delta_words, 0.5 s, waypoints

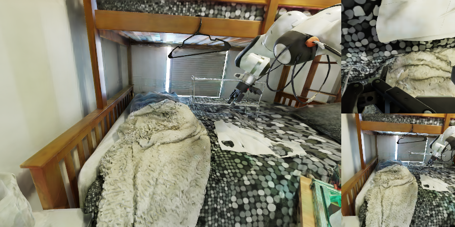R 410 280 960, -43 90 2, -13 -4 -99, 87. Camera 480, 1 35 94, 100 -4 0

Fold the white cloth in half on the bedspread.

done
